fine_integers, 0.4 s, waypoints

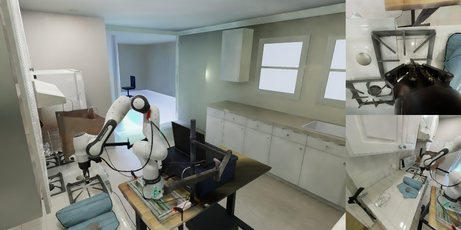R 371 -210 72, -2 3 -100, 9 100 3, 0. Camera 604 1079 887, -57 -77 -28, -80 60 0
37073,-20954,7164,-1373,-31205,-427,0

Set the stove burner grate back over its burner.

37679,-22830,6574,-876,-31371,73,0
